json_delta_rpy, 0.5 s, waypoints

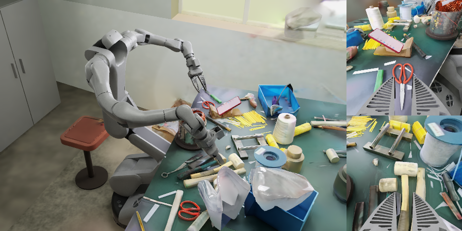R 678 -187 82, 32 38 -87, 76 -65 0, 40. L 391 473 87, 55 -52 -66, -73 -68 -7, 43. Camera 899 -1457 1226, -29 77 -56, 94 35 0

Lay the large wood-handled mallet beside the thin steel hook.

{"right": {"position": {"x": 6.9, "y": 3.2, "z": -28.6}, "rotation": {"roll": -0.2, "pitch": -0.1, "yaw": 0.1}, "grip": 0.35}, "left": {"position": {"x": 0.0, "y": 0.2, "z": -0.1}, "rotation": {"roll": 0.0, "pitch": 0.1, "yaw": 0.1}}}
